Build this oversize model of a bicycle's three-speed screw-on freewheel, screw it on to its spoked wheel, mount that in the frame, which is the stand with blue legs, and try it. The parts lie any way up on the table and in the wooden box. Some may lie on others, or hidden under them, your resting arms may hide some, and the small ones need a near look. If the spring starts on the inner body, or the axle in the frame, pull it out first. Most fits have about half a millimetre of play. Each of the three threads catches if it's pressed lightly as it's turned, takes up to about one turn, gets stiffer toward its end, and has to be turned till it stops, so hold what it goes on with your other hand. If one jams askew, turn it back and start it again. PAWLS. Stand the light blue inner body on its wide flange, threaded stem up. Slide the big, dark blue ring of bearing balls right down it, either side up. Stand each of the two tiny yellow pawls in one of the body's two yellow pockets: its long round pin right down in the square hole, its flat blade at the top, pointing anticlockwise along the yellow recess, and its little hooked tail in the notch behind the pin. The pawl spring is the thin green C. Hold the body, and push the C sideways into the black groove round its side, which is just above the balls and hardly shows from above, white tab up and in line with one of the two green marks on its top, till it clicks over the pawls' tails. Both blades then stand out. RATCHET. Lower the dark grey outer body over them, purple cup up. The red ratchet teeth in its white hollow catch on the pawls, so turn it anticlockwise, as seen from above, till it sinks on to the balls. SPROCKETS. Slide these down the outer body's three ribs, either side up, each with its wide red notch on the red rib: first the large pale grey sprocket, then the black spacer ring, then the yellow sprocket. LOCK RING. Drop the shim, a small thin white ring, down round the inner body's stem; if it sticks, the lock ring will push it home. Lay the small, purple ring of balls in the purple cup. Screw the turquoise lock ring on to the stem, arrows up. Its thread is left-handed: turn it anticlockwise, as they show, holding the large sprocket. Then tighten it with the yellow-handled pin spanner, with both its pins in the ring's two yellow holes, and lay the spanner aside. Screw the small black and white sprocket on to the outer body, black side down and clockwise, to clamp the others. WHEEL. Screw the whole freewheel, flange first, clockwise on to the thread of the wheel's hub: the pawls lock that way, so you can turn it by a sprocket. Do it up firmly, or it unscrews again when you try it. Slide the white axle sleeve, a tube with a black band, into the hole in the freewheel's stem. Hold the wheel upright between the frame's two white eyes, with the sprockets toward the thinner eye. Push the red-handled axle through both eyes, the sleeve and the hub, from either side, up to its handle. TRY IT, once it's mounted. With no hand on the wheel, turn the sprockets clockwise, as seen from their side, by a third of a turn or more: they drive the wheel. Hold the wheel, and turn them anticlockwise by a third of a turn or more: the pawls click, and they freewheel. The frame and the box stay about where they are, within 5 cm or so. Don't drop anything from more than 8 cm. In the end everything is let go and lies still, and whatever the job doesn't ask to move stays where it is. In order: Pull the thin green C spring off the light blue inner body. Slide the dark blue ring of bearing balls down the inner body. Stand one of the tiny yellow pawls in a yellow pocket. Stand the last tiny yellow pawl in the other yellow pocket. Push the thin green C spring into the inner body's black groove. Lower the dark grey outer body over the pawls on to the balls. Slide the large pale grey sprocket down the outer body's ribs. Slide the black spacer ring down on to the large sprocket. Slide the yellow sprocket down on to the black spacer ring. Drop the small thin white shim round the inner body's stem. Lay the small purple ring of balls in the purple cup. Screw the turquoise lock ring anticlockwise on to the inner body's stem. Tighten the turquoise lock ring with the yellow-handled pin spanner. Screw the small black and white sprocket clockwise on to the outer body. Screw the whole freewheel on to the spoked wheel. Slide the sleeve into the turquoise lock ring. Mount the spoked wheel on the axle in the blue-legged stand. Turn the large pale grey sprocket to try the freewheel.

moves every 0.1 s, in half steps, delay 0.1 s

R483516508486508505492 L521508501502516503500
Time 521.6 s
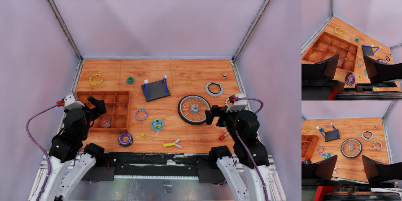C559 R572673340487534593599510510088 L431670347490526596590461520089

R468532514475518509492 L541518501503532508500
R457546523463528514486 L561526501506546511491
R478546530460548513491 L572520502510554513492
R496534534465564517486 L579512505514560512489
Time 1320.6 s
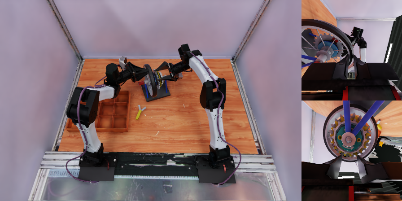C559 R506690403415551492529533410053 L494679405584500554500400500018

R501524504496502495460
R501522504496502495460
R501522504496502495490
R501522504498502494490
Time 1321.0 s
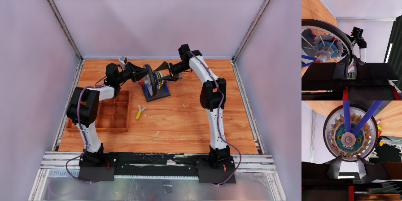C559 R506690403414551492528533410053 L494679405584500554500400500018

R501522504498502494490
R501522504498502494490
R501522504498502494490
R501522504498502494490
R501522504498502494490
R501522504498502494490
R506524498512502499490
R511524494527502502490
R513526490540502507490
R510526493545502506490
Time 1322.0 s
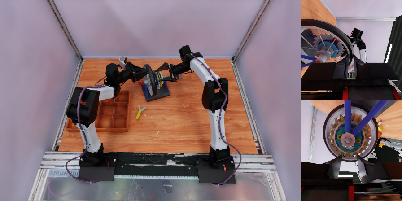C559 R507690402413548496527541413053 L494679405584500554500400500018

R511528494546502507490
R510528497545502509490
R510530497545502509490
R510530497546504510490
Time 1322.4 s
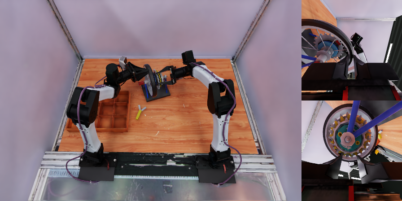C559 R507692399410542507523562425053 L494679405584500554500400500018

R509532498546504510490
R508532501547504512490
R508532504547504512490
R508532504547504512490
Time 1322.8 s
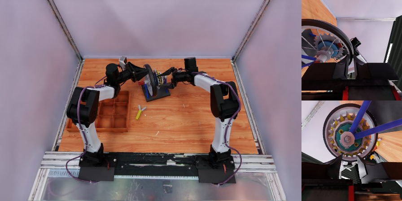C559 R508694397407532516518580443053 L494679405584500554500400500018

R508532507547506512490
R506530508547506512490
R505524509533506507490
R505526514535510506490
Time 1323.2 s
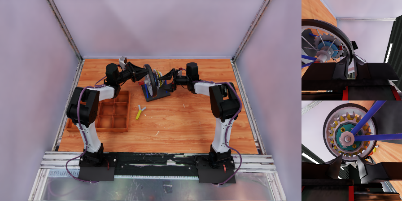C559 R509696395405520523511592463053 L494679405584500554500400500018

R504526515539512508490
R504524515533510507490
R505524516536508508490
R505524516539508511490
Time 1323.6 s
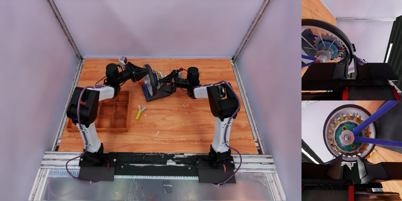C559 R509698394405512527506597478053 L494679405584500554500400500018

R503522518535508509490
R503518518525508506490
R505512519514508502490
R503510520507508500490
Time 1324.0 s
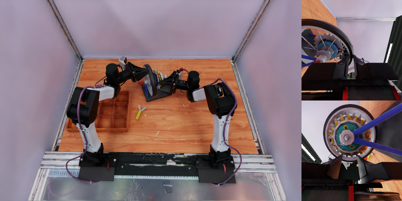C559 R509700394404505528502600490053 L494679405584500554500400500018

R503510520504508499490
R503510520506508501490
R503510520504508499490
R503510520504508499490
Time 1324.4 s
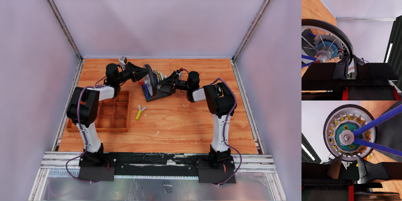C559 R509700394404504528502600492053 L494679405584500554500400500018

R503508520503508498490
R503508513502506499490
R502506509
R502504503500502500490
R503502498
R503504498
R503504498
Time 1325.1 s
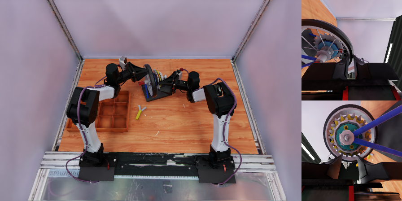C559 R509700394404504528501600492053 L494679405584500554500400500018

R504502499497500500507
R503502498
R505502496497498500514
R505502496
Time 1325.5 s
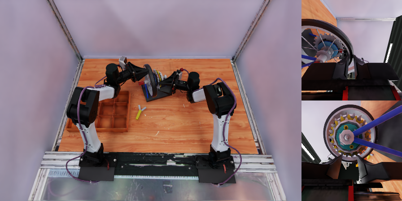C559 R509700394404503529501600493055 L494679405584500554500400500018

R506502495
R508498497499498498492
R509498495
R510496493
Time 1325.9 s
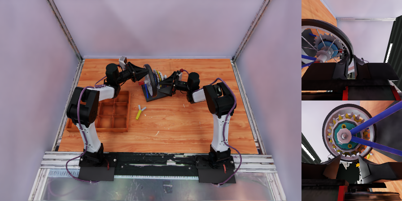C559 R509701393404504529502600491061 L494679405584500554500400500018

R520496493502502499518
R528498491504504499518
R535492493507504500525
R536480498513504500512
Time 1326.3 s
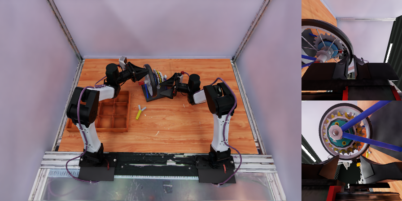C559 R511705392405507530503599486077 L494679405584500554500400500018

R527460499506500498509
R519446498495498494500
R510438497483494491500
R508442497473492488500
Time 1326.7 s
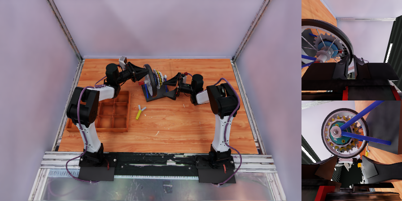C559 R515704392406510532504598482087 L494679405584500554500400500018

R504450502466492488500
R504460502460492488500
R503466500457490487500
R502464499456490489500
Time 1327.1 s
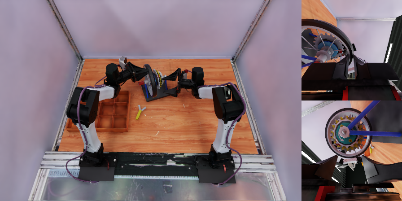C559 R515698394406520529510593466087 L494679405584500554500400500018

R503458498459490489500
R502458496457492490500
R502458496457492490500
R502462496454494490500
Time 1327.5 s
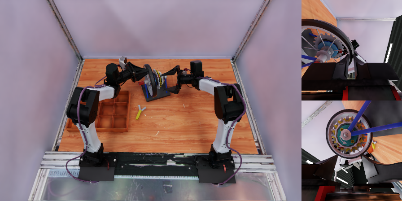C559 R515694396408531522516584448087 L494679405584500554500400500018

R500472497453494488500
R499486498449494486500
R498500501446496486500
R498502501443496485500
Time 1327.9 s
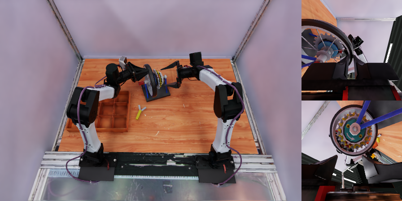C559 R514687399409539515520573434087 L494679405584500554500400500018

R500498500445498484500
R498494501445498484500
R498494497449496486500
R497496492453496488500
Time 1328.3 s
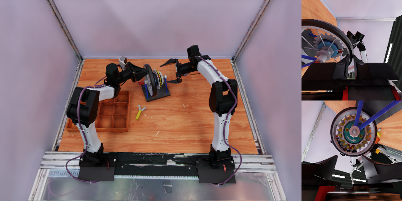C559 R514686403412547506524555420087 L494679405584500554500400500018

R497500487456496489500
R497502480465496491500
R497500477476496495500
R496500475483496498500
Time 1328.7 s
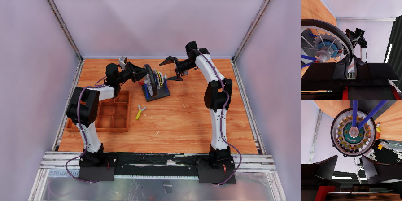C559 R514686405415552498526540412087 L494679405584500554500400500018

R495496481490496500500
R495494486494496502500
R493494488496496501500
R493494490
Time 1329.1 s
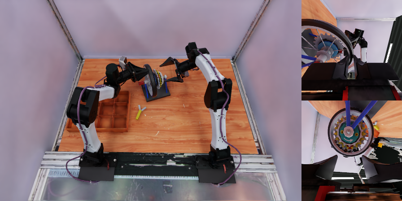C559 R514687403415553496527536411087 L494679405584500554500400500018

R494494492
R495498496
hold
hold
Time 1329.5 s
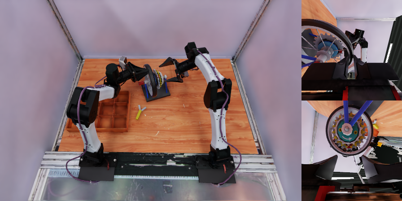C559 R514686402416553494528535411087 L494679405584500554500400500018

hold
R500496500
R500494500
R500494500
R500494500
R500494500
R500496500
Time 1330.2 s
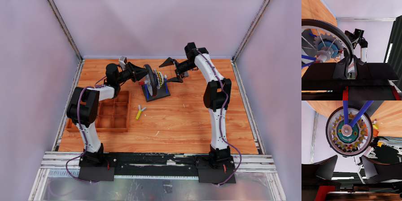C559 R514686402416553494528535411087 L494679405584500554500400500018

hold
hold
hold
R495506496514500505500
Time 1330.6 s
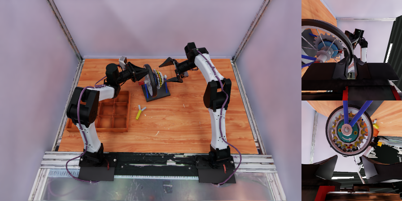C559 R513686402415553494528535411087 L494679405584500554500400500018

R488514491526500511500
R483518491529500511500
R476494498536500510500
R477468510533500510500
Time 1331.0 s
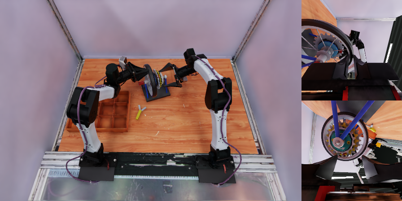C559 R513694400415552494528537411087 L494679405584500554500400500018

R480468510526500508500
R483476508516502505500
R485486504510502503500
R486490501507502502500
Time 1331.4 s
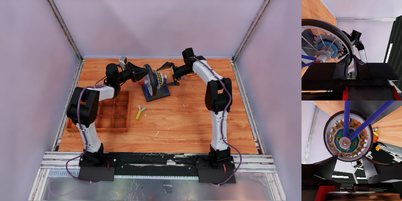C559 R510693401413549499527547416087 L494679405584500554500400500018

R484492502
R484496502
R488498501
R492498499
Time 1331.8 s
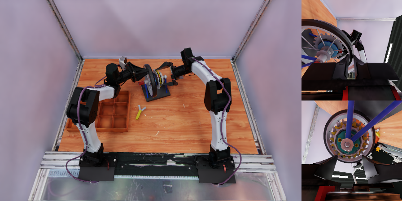C559 R508693402412548500527549417087 L494679405584500554500400500018

R496498498
R497498500500502500460
R499498498502502499460
R499498498502502499460
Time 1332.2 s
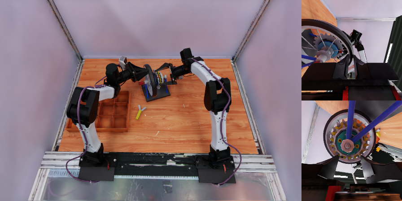C559 R507693402412548500527549417072 L494679405584500554500400500018

R498500501502502496460
R498500501502502496460
R498500501502502496460
hold
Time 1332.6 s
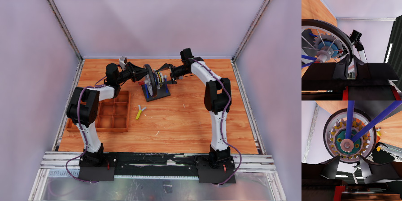C559 R507693402412547500526549417068 L494679405584500554500400500018

hold
hold
hold
R504502495518502504490
R508504491533502510490
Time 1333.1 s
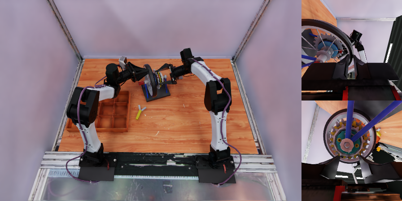C559 R507693402412548501526549417068 L494679405584500554500400500018

R509508488545500513490
R508510491548500516490
R508512491549498518490
R508514491550498519490
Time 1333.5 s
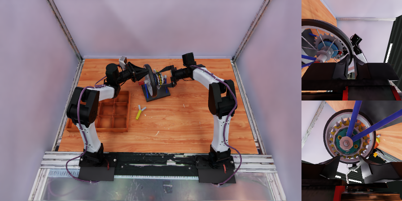C559 R508694400410542512522567429068 L494679405585500553500400500018

R507516492553496520490
R507516492553496520490
R506518495555496519490
R506518495556496520490
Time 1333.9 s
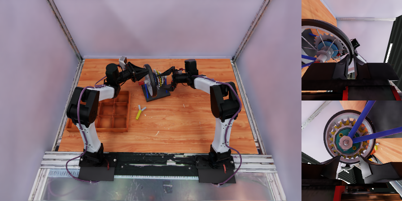C559 R508696398408531522516584449068 L494679405584500553500400500018

R508518497555498519490
R506518498555500519490
R504514499544498514490
R504516502544498514490
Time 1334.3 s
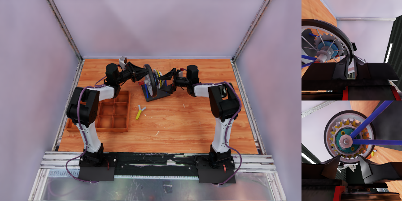C559 R509699397406518530509595470068 L494679405584500553500400500018

R504516502547496515490
R504514502543496513490
R504510502533496510490
R505506504522498506490
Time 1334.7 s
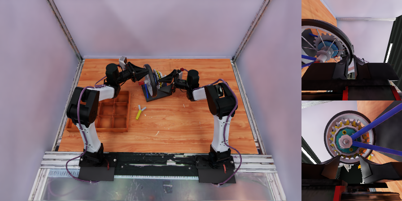C559 R509700396406508532503599486068 L494679405584500554500400500018

R504504505515498503490
R504504505512498503490
R504504505511496501490
R504502505510496503490
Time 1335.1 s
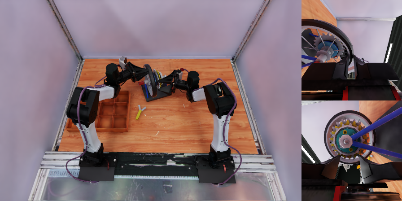C559 R509701396406505532502599490068 L494679405584500554500400500018

R504500505507498502490
R504500505
R504498505
R502498503
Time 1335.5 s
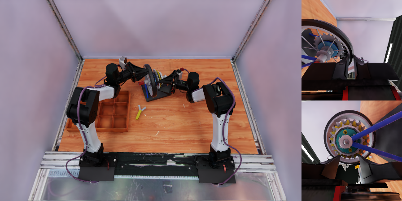C559 R509701396405503532501600494068 L494679405584500554500400500018

R502498503
R502498503
R502498503
hold
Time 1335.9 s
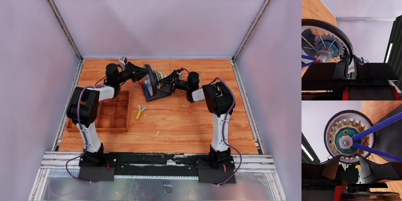C559 R509701396405503531501600494068 L494679405584500554500400500018

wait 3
R500498500
R502500499
R500500497501500502490
hold
hold
R502500496503500500507
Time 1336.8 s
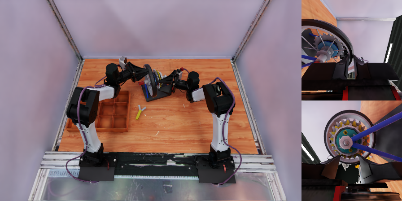C559 R509701396405503531501600494068 L494679405584500554500400500018

R502500496
R502500496503500500514
R504500495
R505500494
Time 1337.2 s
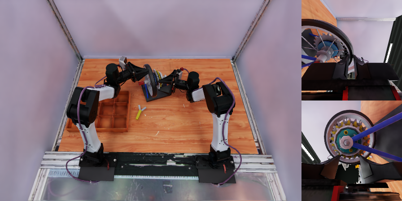C559 R509701397405502531501600495075 L494679405584500554500400500018

R507506492497500500492
R507510490494500499500 L500500500
R511510489493500498500 L499500498
R519508485493500498510
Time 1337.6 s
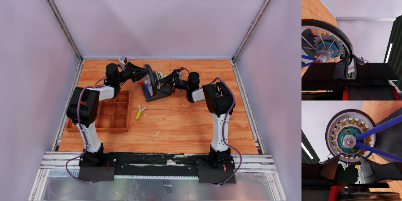C559 R509700396405501531500600497073 L494679405584500554500400500018

R528508481493500498511
R533504474495500496512 L500500497500500500514
R535494473498500497505
R551476478 L500500497500500500510
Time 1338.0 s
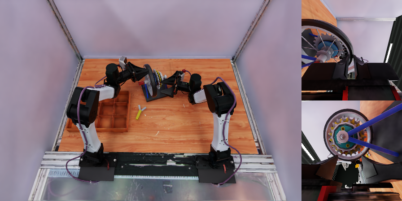C559 R513703394405503532501600493085 L494679405584500554500400501023

R569464485
R584460488 L499494498504500499507
R591464488 L500492500504500499508
R559480482493494498500 L477492493504500499507
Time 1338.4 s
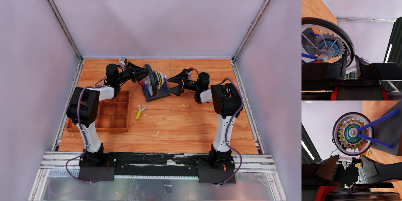C559 R523697395406501534500600497087 L494680405584501554500400502033

R527496479490492497500 L453492485
R503508478489492499500 L436490479
R494510479489492499500 L430480481509500498500
R494510482490494497500 L441472479512502499500
